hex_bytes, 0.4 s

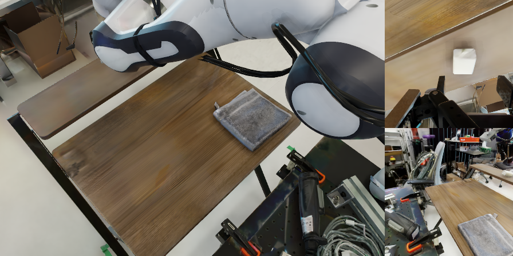R -184 587 660, -12 92 38, -95 0 -30, 67. Camera 810, 0 82 57, 100 0 0

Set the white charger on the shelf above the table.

done
